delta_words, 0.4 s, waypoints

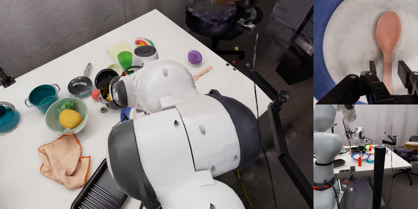R -39 824 514, 1 100 -2, -98 1 -20, 36. Camera 857, -1 83 55, 100 1 0

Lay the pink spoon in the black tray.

R left 4 down 7 away 7 tipaway 1 ccw 1 tipleft 1 close 36
